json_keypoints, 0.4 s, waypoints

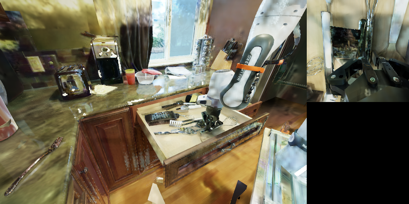R 345 3 -141, -1 0 -100, -91 41 1, 20. Camera 205 602 336, 62 -62 -48, -72 -70 -3
{"arm": {"points": [346.4, 3.3, -21.0, 363.0, -5.4, -141.2, 326.1, 11.0, -140.8]}}

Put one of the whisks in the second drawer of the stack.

{"arm": {"points": [345.4, 1.5, -27.9, 364.2, -6.3, -147.9, 327.2, 9.8, -147.9]}}
